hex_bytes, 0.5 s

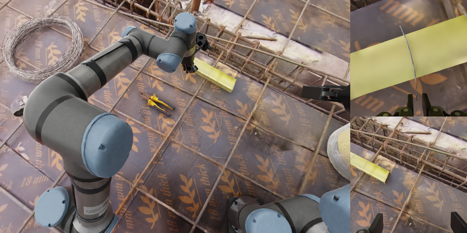R 362 448 202, 5 87 49, 100 -1 -8, 88. L 35 804 486, 5 100 4, 63 0 -78, 16. Camera 877, -3 96 29, 100 3 0

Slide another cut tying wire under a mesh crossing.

8008008008008008000008027FF8037FE7FF7E8FF5
